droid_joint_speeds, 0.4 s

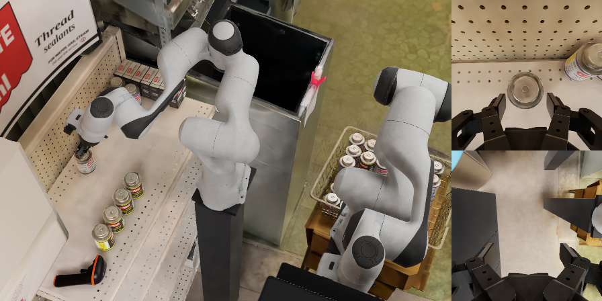R joints 0 -40 -1 -153 -1 112 45, -331 -242 309, 1 1 -100, 100 -1 1, 85. L joints 4 -76 -89 -150 -105 110 25, -81 727 134, 1 41 -91, 100 -1 1, 54. Camera -913 -152 1762, 52 21 -83, 38 -92 0

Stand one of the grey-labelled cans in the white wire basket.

[0.00, 0.00, 0.00, 0.00, 0.00, 0.00, 0.00, 0.00, 0.02, -0.01, -0.02, 0.04, -0.01, 0.01, -0.02, 0.37]
